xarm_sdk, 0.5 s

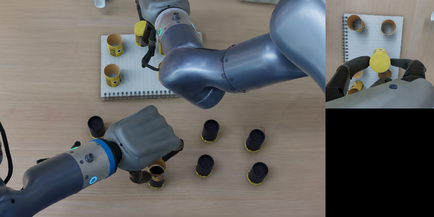R 496 31 99, -3 23 -97, 100 10 0, 30, tips 15 57 144, 12 122 144, 1 82 87, -17 76 79, -36 79 73. L 236 5 85, -26 -26 -93, 72 -70 0, 33, tips 12 52 145, 14 121 143, 21 79 98, 37 78 84, 54 84 80. Camera -8 2 879, 41 -1 -91, 0 -100 1
right.set_servo_cartesian([496.0, 31.0, 99.0, -179.8, -13.5, 95.6])
right.set_gripper_position(263)
right.move_thumb(15.2, 56.6, 144.1)
right.move_index(11.8, 121.5, 144.4)
right.move_middle(1.5, 82.1, 86.8)
right.move_ring(-17.3, 75.6, 79.1)
right.move_little(-35.6, 78.6, 72.7)
left.set_servo_cartesian([235.7, 4.7, 84.8, -179.9, 21.8, 45.8])
left.set_gripper_position(293)
left.move_thumb(12.2, 52.1, 144.9)
left.move_index(14.4, 120.8, 143.3)
left.move_middle(21.3, 78.9, 97.8)
left.move_ring(37.1, 77.8, 83.9)
left.move_little(53.8, 83.8, 80.5)

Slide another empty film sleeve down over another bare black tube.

right.set_servo_cartesian([496.0, 31.4, 61.5, -178.9, -13.6, 95.4])
right.set_gripper_position(229)
right.move_thumb(15.2, 56.3, 144.0)
left.set_servo_cartesian([235.1, 5.1, 76.0, -180.0, 21.8, 45.6])
left.set_gripper_position(263)
left.move_thumb(12.2, 51.9, 144.9)
left.move_index(14.4, 121.0, 143.4)
